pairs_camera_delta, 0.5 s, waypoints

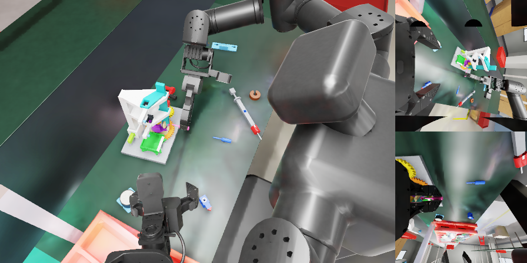R -46 -21 967, -21 95 25, -19 21 -96, 13. L -85 147 726, -8 -22 97, 99 -10 6, 108. Camera 886, 0 -52 -85

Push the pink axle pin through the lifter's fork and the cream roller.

R: position x=-10 y=-1 z=+0 rotation rx=-0.5 ry=+0.6 rz=-1.0 grip=-13 | L: position x=+0 y=+0 z=+0 grip=+1
